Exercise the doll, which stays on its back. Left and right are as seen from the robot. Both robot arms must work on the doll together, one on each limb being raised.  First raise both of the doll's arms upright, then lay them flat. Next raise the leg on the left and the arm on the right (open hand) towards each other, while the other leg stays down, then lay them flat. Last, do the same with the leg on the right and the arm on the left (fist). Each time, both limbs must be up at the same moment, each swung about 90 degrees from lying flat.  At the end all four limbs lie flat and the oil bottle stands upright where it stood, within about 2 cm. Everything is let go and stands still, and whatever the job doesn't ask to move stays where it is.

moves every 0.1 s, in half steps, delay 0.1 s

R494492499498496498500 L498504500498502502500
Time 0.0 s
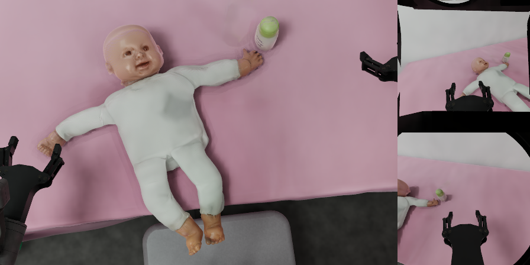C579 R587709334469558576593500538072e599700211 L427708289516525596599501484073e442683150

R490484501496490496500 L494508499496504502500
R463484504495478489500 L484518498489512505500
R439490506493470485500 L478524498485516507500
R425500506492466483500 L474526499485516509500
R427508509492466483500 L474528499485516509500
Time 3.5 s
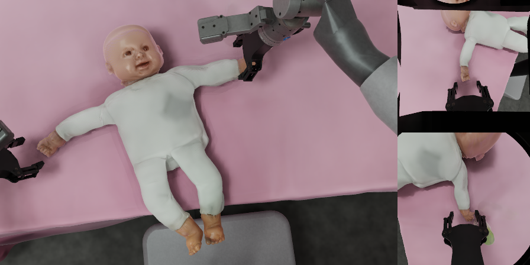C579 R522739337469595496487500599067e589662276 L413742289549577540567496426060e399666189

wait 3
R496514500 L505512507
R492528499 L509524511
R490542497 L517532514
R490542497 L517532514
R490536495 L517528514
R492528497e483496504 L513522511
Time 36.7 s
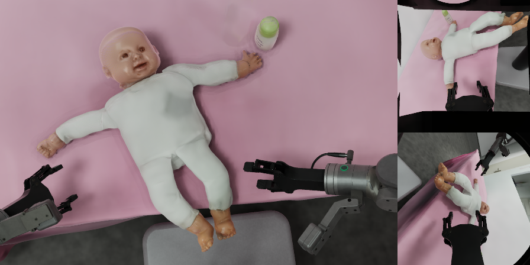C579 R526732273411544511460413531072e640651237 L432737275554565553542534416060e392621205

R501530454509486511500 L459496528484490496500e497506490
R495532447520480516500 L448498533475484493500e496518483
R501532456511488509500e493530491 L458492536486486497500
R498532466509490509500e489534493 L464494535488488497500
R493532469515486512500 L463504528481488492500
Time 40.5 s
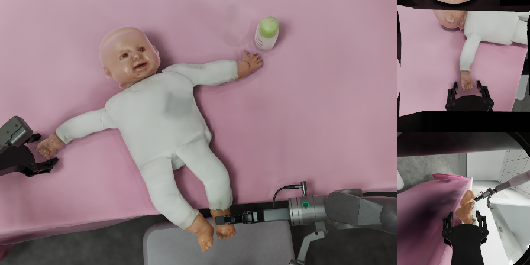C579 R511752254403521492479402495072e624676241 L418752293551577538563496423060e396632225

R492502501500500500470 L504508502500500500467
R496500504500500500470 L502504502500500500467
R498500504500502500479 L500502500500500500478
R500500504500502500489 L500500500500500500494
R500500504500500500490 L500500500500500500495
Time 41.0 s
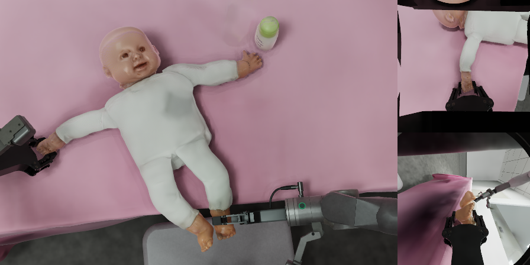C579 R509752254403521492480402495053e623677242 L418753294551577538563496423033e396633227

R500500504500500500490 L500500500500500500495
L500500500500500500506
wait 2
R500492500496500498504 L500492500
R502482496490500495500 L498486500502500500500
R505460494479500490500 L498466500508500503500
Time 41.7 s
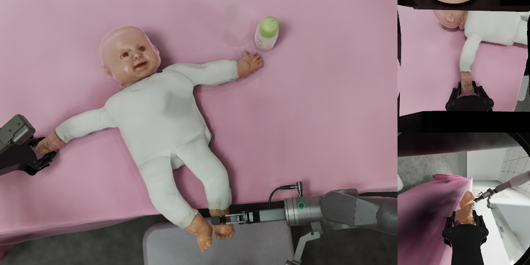C579 R509752254403522491479402497052e624676242 L418752294551577538564496423032e396632226

R505444492469500485500 L498452498510500505500
R502436496468498483500 L502446500510500503500
R502436500467498485500 L504446504512500503500
R499436506469498485500 L507446507512500503500
R497436508469500485500 L511444507512502503500e487502430
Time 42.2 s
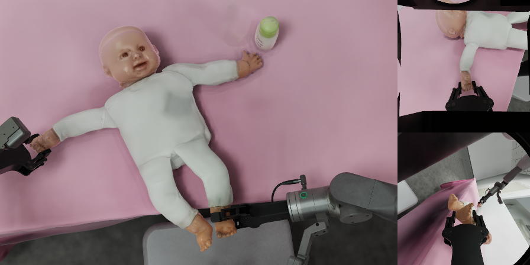C579 R509738253407532484465410525052e630667243 L419741294548576544563505422033e393628214

R495436514469500485500 L517446510512502503500e489512431
R492436517467498485500 L521444514512502503500
R490438523469498485500 L526444517512504503500
R487442525471498485500e494486523 L530444517510506501500
R483444528469500485500e487492527 L535448516510508501500
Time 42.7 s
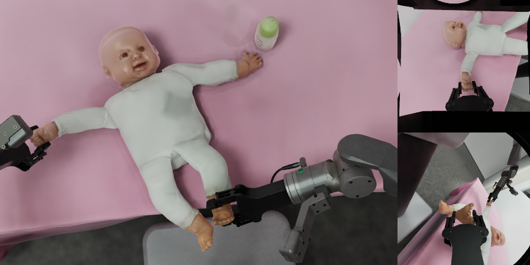C579 R508724257412539472452428551052e631661248 L422729296546574549560514422033e391630200

R481444532469500485500 L535452516510508501500
R480448538469500485500 L539454516510508501500
R480452542471498485500 L542456518508508503500
R477456544471498485500 L546460519505508507500
R475458548472500483500 L547464517501510510500
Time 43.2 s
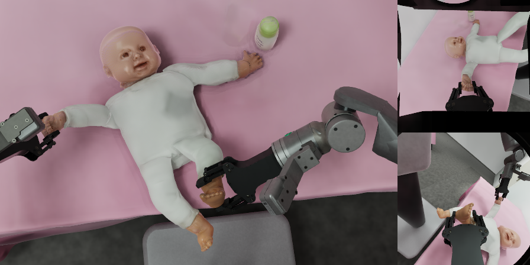C579 R504711264419541459443456569052e625659257 L430719300546572551556521420033e391633195

R475462552470500483500 L549470515496508516500
R474466554469500485500 L549474515492506521500
R482480534485502492500e467504525 L533486507495506514500
R483486530487502493500 L530490505494504516500
R483486532481500490500 L530494505490500521500
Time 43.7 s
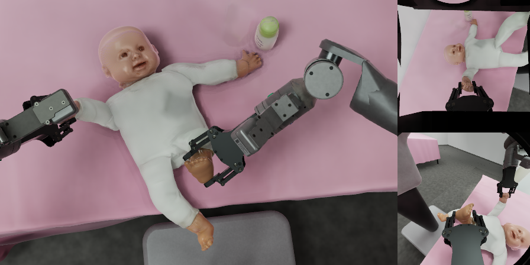C579 R499703274424540449439481577052e615658267 L439712304538580547549526417033e392623205

R482486534481500488500 L533494507490504523500
R490494519491500493500 L522498502493504511500
R492496517492500495500 L518500500495502510500e504502522
R490496519490500495500 L518500500493500511500e504506522
R490496519490502495500e478482520 L520500502493502509500
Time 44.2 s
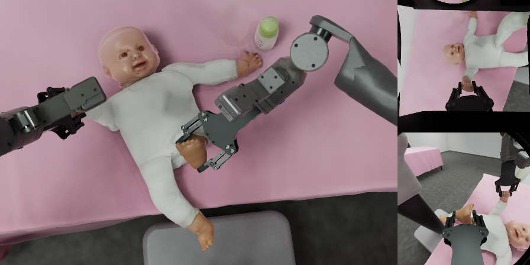C579 R496701280427538444438496578052e607658271 L444710306526587542545527415033e395616215

R490498515492502495500e482478518 L518502502495502508500
R493500513494500495500 L514502499495500508500
R495500514494500495500 L512502499495500508500e504508519
R495498514494500495500 L512502499495502508500e502514518
R495498512494500497500 L512502499495502506500
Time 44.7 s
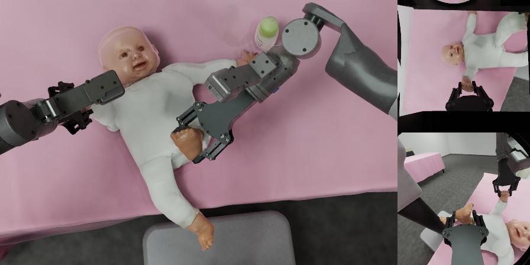C579 R494700283428536441438504578052e602655275 L447710308520590539543528414033e397615221

R495500508e491484509 L508504497
R498502504e497484508 L504504496
L502504496
L502504496
L501504494
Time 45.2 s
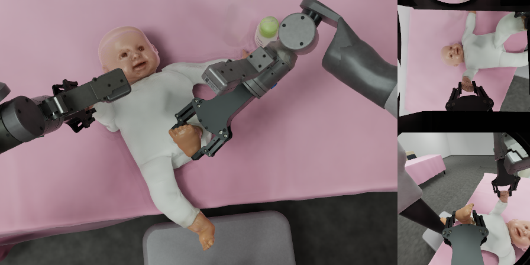C579 R494699285428536440438507578053e601653276 L448710308518591538542528413033e397616222

L501504494
L500504496
L500504496
L500502496
L500502496
L500502496
R503502492506500501500 L495502493501500494500
R508504485512500503500 L489504491503500490500
R520512466521500510500 L471508485510498479500
R527518453531500515500 L460510480513500467500e466568398
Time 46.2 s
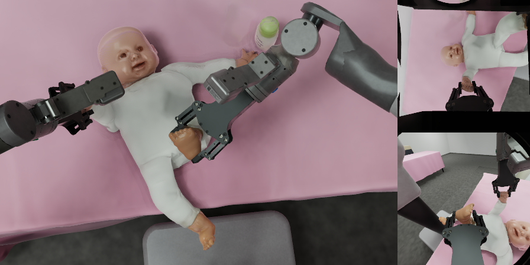C579 R494700283427538443438499578052e604653275 L447710307523589540543528414033e395619218

R530526445532500517500 L452516475514498463500
R530530443532500517500 L452520477512496465500
R530536445531500515500 L452526479509494473500
R530540447531500515500 L450532479506494479500
R527544451531500515500 L452536479501492486500
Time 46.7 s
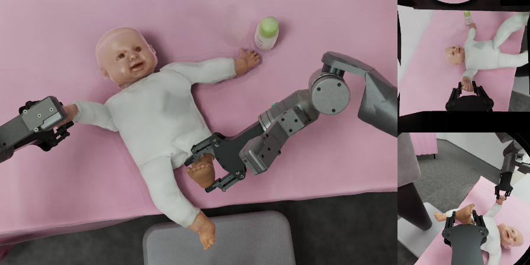C579 R500706270421541455441464572052e619653265 L437714302546574550551524417033e391632198

R527548453531500513500 L450542479497490494500
R527552455531502513500 L456544481494492495500
R524556458531502515500 L460546482492492497500
R522558460531500515500 L463548484490492497500
R520560464531500513500 L467546487490494497500
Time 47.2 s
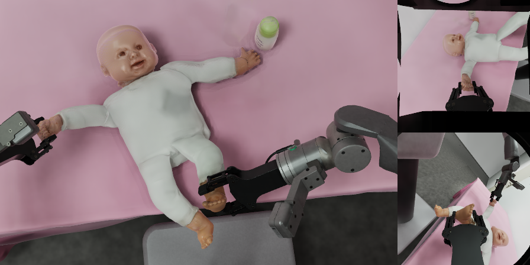C579 R505717260414540469449434556052e629656254 L426724298548572550558517421034e391634195

R519560470531502513500 L469550489490494499500
R517562472531502515500 L473550491490494499500
R515564475529500515500 L477550492492496499500
R512566479529500515500 L479550494492498497500
R508568483531500515500e491544471 L480552496490498497500
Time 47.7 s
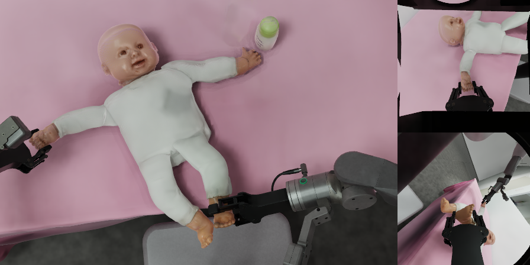C579 R509731255408534481461413531052e631662247 L421736295548574546563508422034e391632204

R505566486529502513500e489544475 L484552498490498499500
R503544490515502508500 L490534499
R503538494514502505500 L492526501496500502500e510494543
R502540498517500506500 L493524507496500500500e511496547
R500538498516500506500 L493524507
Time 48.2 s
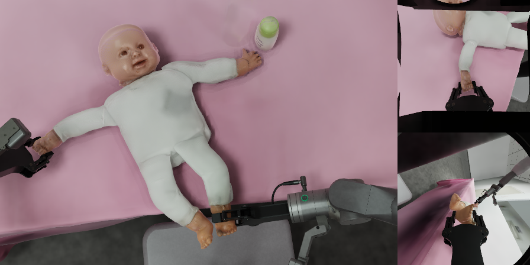C579 R510743253404527487472405511052e628669243 L419746293550576541564500423033e393631215

R500532498514502505500 L495520506498500500500
R500522498508502503500 L497510506
R500518498504500500500 L497508508
R500518500506500501500 L497508510500502500500
R500520500508502503500 L497508510e509500525
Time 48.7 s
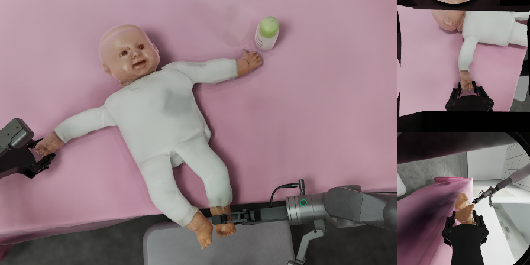C579 R509748253403523490476403502052e626673243 L419750293551577539564497423033e394633221

R500520500508502503500 L497508510
R500518500506500503500 L497508508500500502500
R500516500506500501500 L497506510
R500512500502500500521 L497502510500500500540
R502506498500502498521 L497498510502500500540
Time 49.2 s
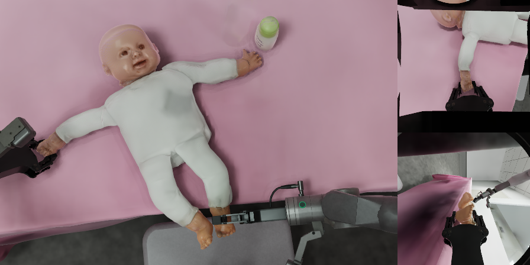C579 R509751254403521491479402496054e624676242 L419753293551577537564495423037e396633225

R502504498500502498515 L497494512504500502529
L495494510504500502510
R502504500 L495494510
R502504502 L495496510
R502504502 L497496508
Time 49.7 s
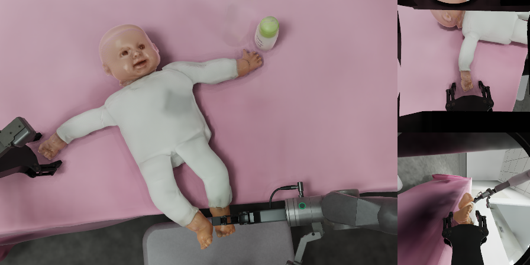C579 R509751253403521492479402496071e623676242 L419753293551577538563496423071e396633225

L499496506
L500496504
hold
hold
R514496501 L494490497
R528492503 L489478493
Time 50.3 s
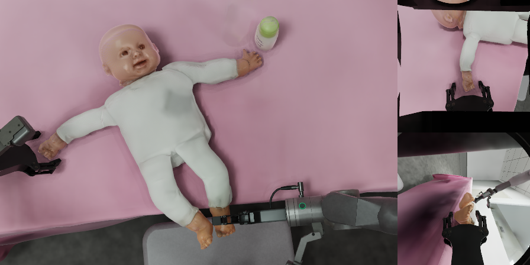C579 R510752254403522492479402496071e624675242 L418752294551577538563497423071e395633224

R548478503 L481462486
R558466504 L480450484
R550470505 L483454488
R548458503 L485448490
R554442502 L481436486
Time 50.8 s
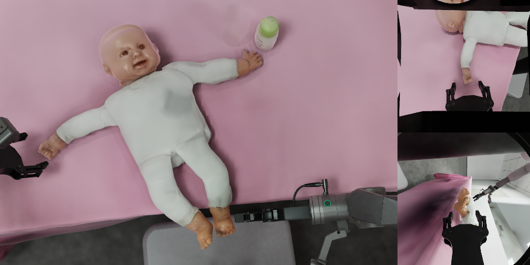C579 R522746255403522492478402496071e631668240 L414743290551577538563497423071e393629214

R548446505 L484438494
R532454505 L490450499
R512472503 L496474500
R504488502 L500492502
R498496500
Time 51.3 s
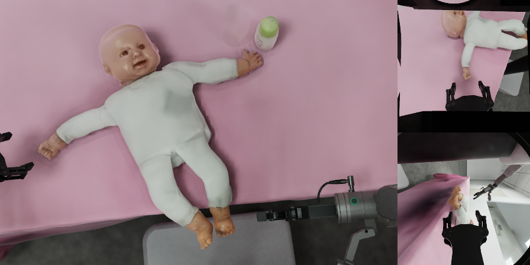C579 R530737255403522492478402496071e638658237 L411732289551577539563497423071e391629202

R498496502
R498496502
R498496502
hold
hold
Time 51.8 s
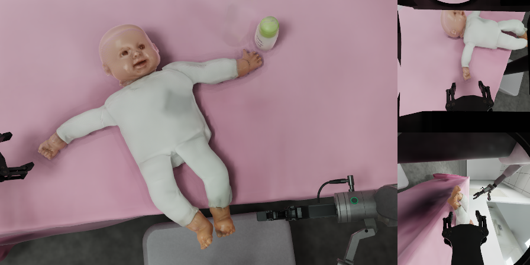C579 R530736255403522492478402496071e638658237 L411732289551577539563497423071e391629202

hold
hold
hold
hold
hold
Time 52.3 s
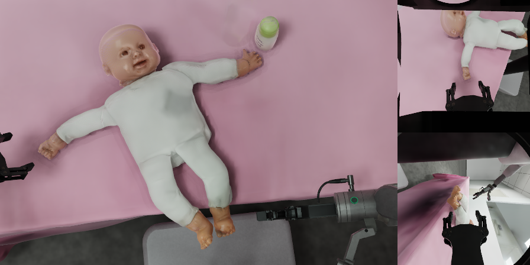C579 R530736255403522492479402496071e638658237 L411732289551577538563497423071e391629202

hold
hold
hold
hold
hold
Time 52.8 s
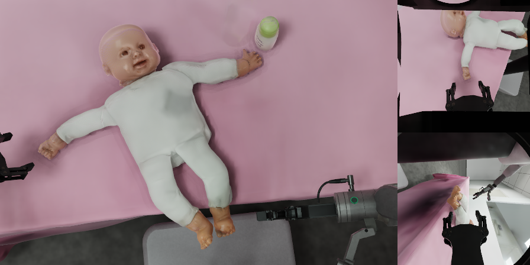C579 R530736255403522492479402496071e638658237 L411732289551577538563497423071e391629202

done
